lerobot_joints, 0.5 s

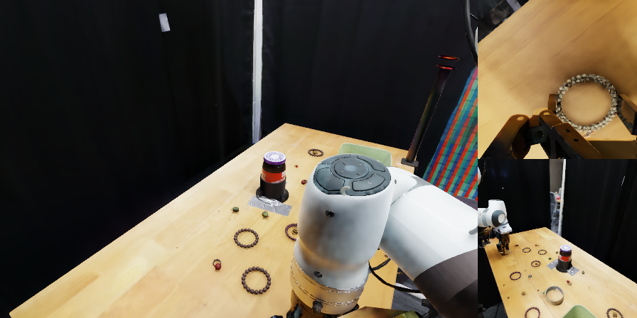R joints 36 34 11 -117 -13 152 89, 398 430 8, 0 0 -100, 56 83 0, 66. Camera 357 658 484, 55 -67 -50, -78 -63 -1
{"j1.pos": 35.6, "j2.pos": 34.0, "j3.pos": 10.6, "j4.pos": -117.4, "j5.pos": -13.4, "j6.pos": 151.9, "j7.pos": 88.9, "grip.pos": 75}

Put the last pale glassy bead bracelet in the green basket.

{"j1.pos": 33.9, "j2.pos": 29.4, "j3.pos": 11.7, "j4.pos": -120.0, "j5.pos": -12.1, "j6.pos": 149.9, "j7.pos": 87.3, "grip.pos": 29}
